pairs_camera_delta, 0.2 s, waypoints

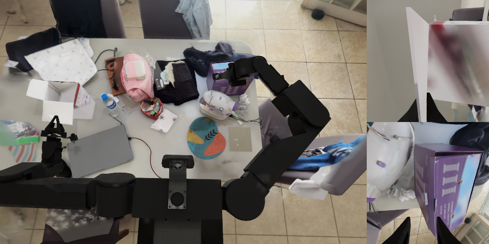R 224 -201 999, -3 2 100, -14 -99 2, 30. L -590 -18 1003, 4 -99 13, -2 13 99, 4. Camera 1172, 0 -32 -95

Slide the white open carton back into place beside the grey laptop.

R: position x=+0 y=+0 z=+0 grip=+1 | L: position x=+0 y=+10 z=-4 rotation rx=-0.6 ry=+0.2 rz=+0.6 grip=-3
